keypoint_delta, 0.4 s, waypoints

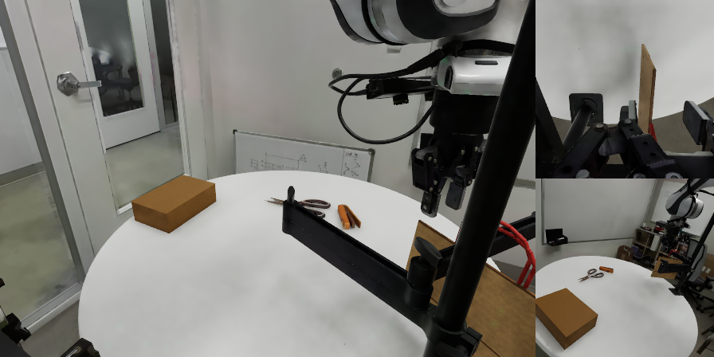R 250 233 408, 1 100 -2, 91 0 42, 48. Camera 473, 0 42 91, 100 0 0

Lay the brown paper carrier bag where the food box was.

R502502500493500503500500510
